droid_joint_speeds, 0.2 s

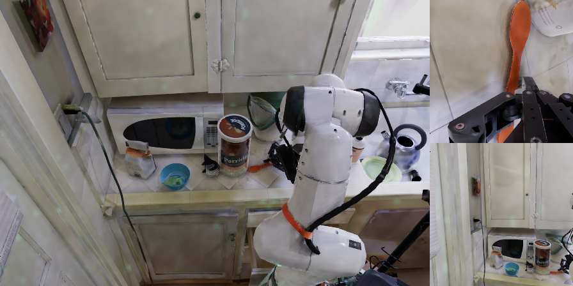R joints -57 28 -1 -128 85 137 -37, 383 -394 15, 69 17 -71, 73 -19 66, 0. Camera -80 400 1077, 48 -49 -73, -71 -70 0

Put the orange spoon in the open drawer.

[0.00, 0.00, -0.02, 0.00, 0.02, -0.02, -0.04, 1.00]
